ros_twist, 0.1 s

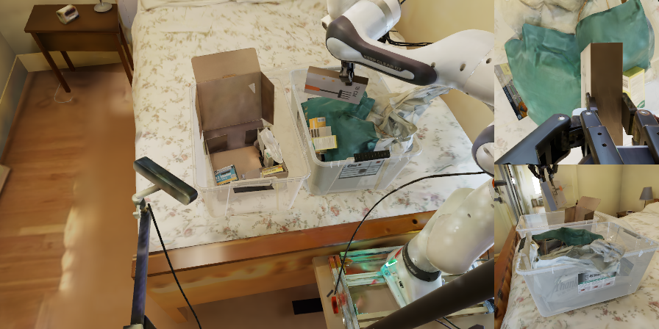R 476 186 415, 6 -30 -95, -89 41 -19, 26. Camera -293 587 1103, 57 -6 -82, -10 -99 0

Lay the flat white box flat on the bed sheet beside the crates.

twist: {linear: {x: -0.033, y: -0.125, z: 0.008}, angular: {x: 0.02, y: 0.04, z: -0.32}}
gripper: {position: 0.000}
